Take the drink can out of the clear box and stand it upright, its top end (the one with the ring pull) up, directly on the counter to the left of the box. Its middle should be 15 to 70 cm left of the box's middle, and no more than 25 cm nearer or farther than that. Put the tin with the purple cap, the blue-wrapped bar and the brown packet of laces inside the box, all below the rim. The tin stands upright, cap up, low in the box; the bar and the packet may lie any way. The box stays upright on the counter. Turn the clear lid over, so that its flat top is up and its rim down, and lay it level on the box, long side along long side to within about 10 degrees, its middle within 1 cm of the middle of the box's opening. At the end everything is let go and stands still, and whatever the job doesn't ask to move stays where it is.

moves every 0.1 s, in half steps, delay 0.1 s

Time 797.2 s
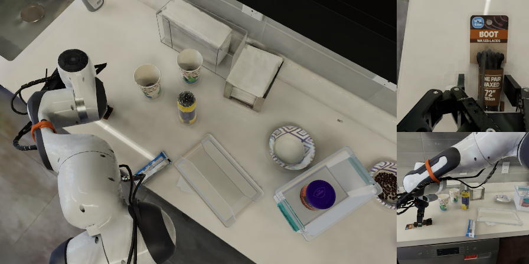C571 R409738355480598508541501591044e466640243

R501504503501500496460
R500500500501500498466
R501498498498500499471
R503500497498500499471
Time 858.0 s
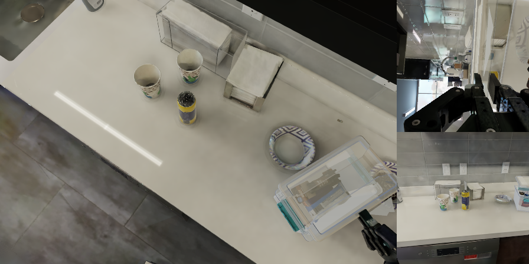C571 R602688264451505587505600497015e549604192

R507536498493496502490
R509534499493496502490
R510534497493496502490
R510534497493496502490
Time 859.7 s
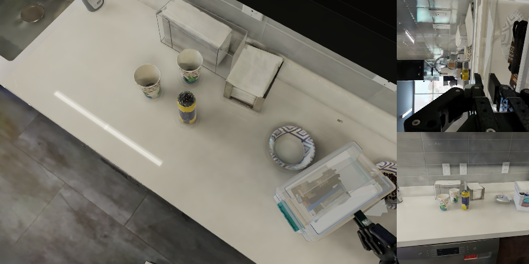C571 R603696264450509586505600493015e552608195

R496494499
R496496499
hold
hold
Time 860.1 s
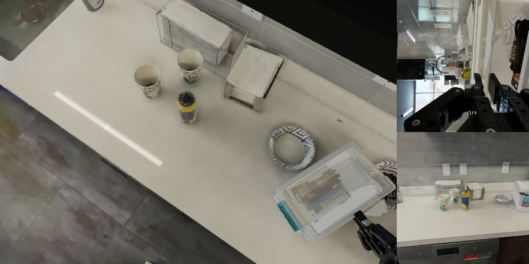C571 R603695264449508586505600493015e552608195

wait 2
R500508500
R500518500
R500518500
R500522500
R500524500
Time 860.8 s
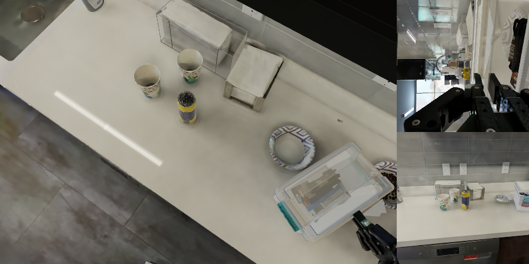C571 R603697263449508586503600493015e553609195

R502524501
R504524501
R504524501
R506526502
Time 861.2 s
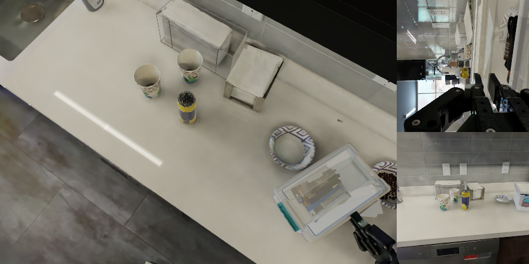C571 R602699263449508586502600492015e554610196

R507520503
R507516505
R509510505
R509510505
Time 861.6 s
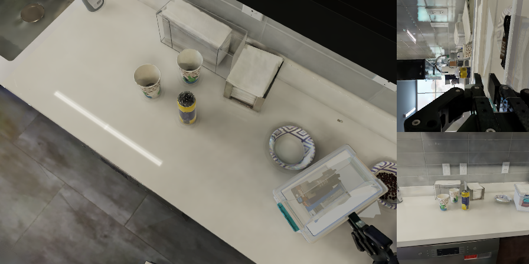C571 R602701263449508586502600492015e554611196

R509510505
R507510505
R507508505
R507506505
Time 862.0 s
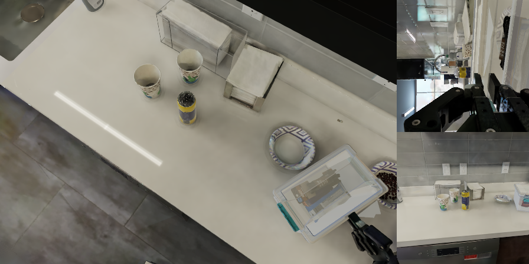C571 R602701263449508585504600493015e555611196

R506504502
R506504502
R504502500
hold
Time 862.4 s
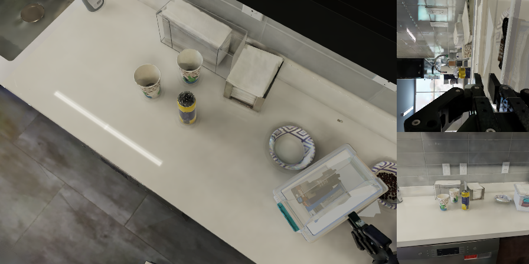C571 R603702263449508586504600493015e555612196

hold
hold
R499496502
R499496502
R499496502
R499496502
R500496500
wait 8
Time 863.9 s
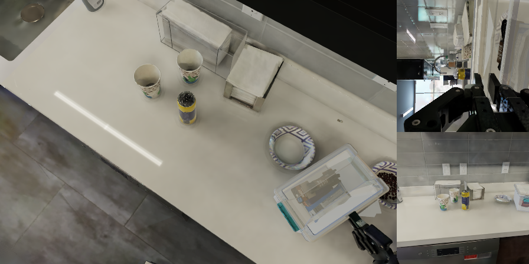C571 R603702264449508586504600493015e555612196

hold
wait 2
R498500499499498502514
R498500499499498502508
R498500499499498502508
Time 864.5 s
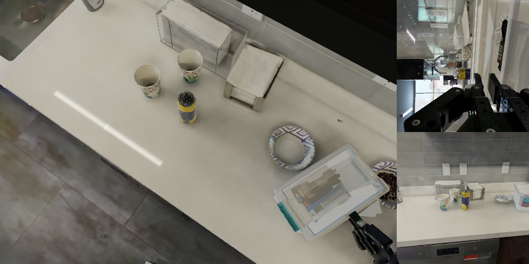C571 R603702264449508586505600493019e555612196

hold
hold
hold
hold
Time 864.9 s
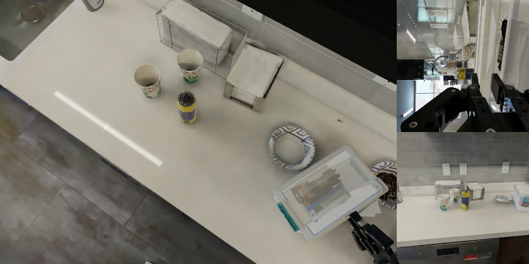C571 R603702264449508586504600493023e555612196

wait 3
R504500491
R509500482
R516500470
R521502461
R527498453500500500509
R530496449500500500509
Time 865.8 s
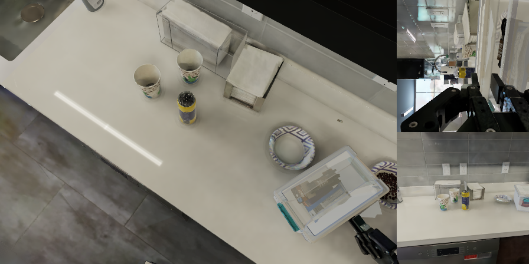C571 R605701260449508586504600493024e556612194

R523500462500500500506
R516494474500498500519
R510488485499498502519
R508480490497496501534
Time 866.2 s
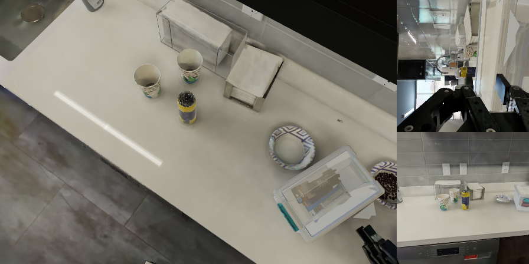C571 R608698255450507586504600494045e557612192

R508474490498498499525
R507468488498498499534
R505462487498500499525
R502472488498500499515
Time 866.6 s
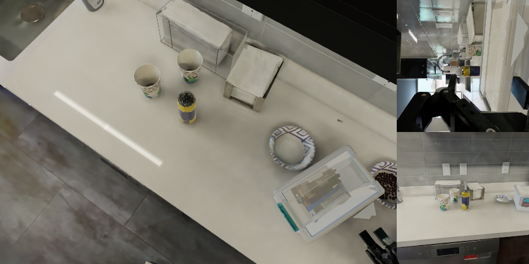C571 R609694254449507586503600493082e556611191

R500482489498500499506
R499492491
R497500492
R497502492
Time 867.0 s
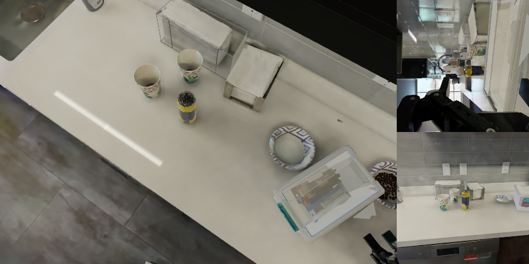C571 R610692254449508586504600493088e555610191

R498502493
R498502495
R497502497
hold
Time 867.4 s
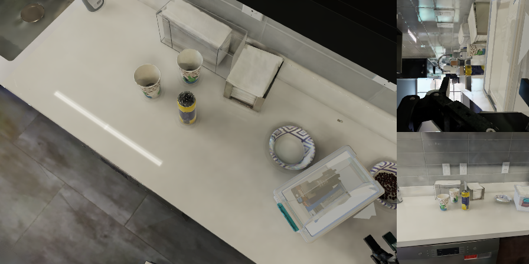C571 R610692253449508586504600493088e555609191

R497502501
R497502503
R497502503
hold
hold
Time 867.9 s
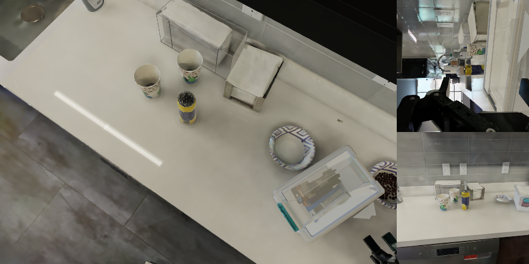C571 R609692253449508586503600493088e555609191

hold
hold
hold
hold
